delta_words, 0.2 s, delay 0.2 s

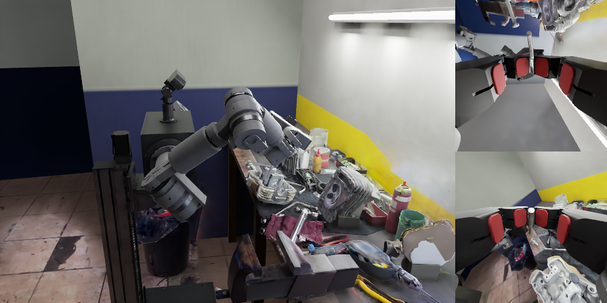R 235 413 1478, 8 17 98, 82 55 -16, 2. L 204 452 1517, 35 -16 -92, 93 0 36, 2. Base. Head 0 45. Camera 724, 0 34 94, 100 0 0

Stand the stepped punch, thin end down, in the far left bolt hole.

R right 1 tipaway 0 close 2 L right 0 open 46 B500500500 E500501
